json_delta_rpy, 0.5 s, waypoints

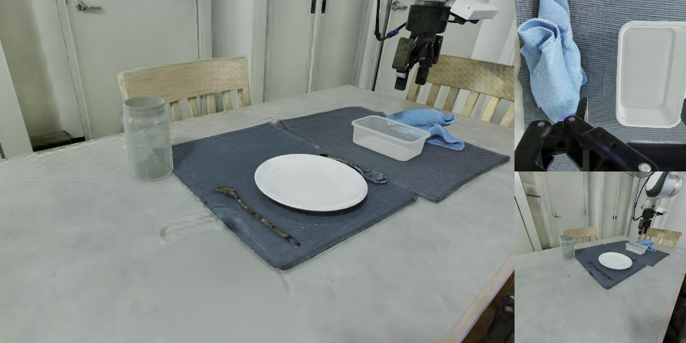R 537 -232 139, 0 0 -100, -1 100 0, 87. Camera 180 517 321, 66 -58 -47, -64 -76 4

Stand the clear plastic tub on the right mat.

{"arm": {"position": {"x": 3.9, "y": -2.4, "z": -0.6}, "rotation": {"roll": -0.2, "pitch": 0.1, "yaw": 0.0}, "grip": 1.00}}
